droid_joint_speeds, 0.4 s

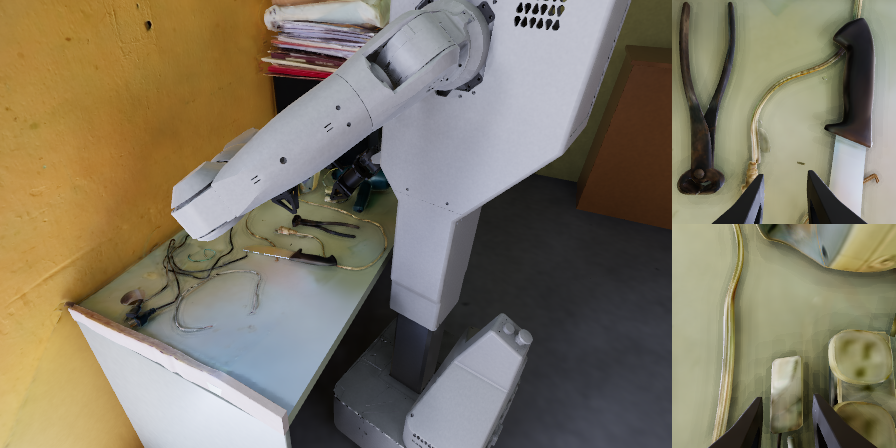R joints -1 -40 49 112 -57 -31 -41, 429 -91 30, 62 18 -76, 29 -96 0, 28. L joints 38 56 -67 -110 -11 -19 83, 368 167 129, -37 -22 -90, -41 91 -5, 24. Camera -353 864 770, 52 -64 -57, -78 -63 0

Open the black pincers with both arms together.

[0.12, -0.01, -0.18, 0.24, -0.03, -0.20, -0.10, 0.67, 0.11, 0.06, -0.15, -0.02, -0.07, -0.06, -0.06, 0.74]
